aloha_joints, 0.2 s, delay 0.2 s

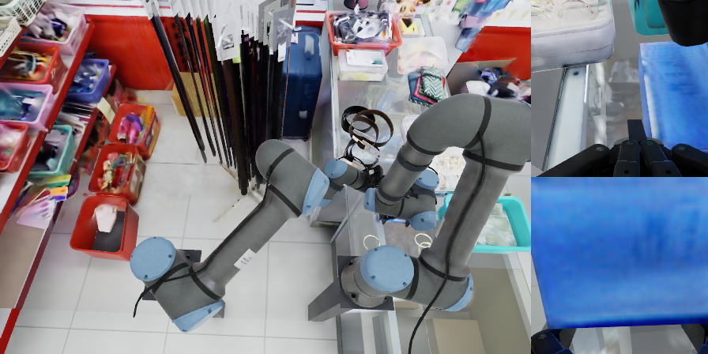R joints -102 -130 -145 -3 89 -8, 266 -502 26, -14 1 -99, -8 -100 0, 87. L joints -134 -164 -77 14 53 36, 387 -473 56, -3 -81 -58, -100 7 -6, 0. Camera -192 6 1241, 47 1 -88, 4 -100 0
[-2.336, -2.860, -1.337, 0.243, 0.922, 0.630, 0.00, -1.780, -2.275, -2.529, -0.048, 1.556, -0.144, 0.99]

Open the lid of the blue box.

[-2.336, -2.861, -1.333, 0.237, 0.918, 0.632, 0.00, -1.778, -2.219, -2.533, -0.086, 1.558, -0.142, 0.99]
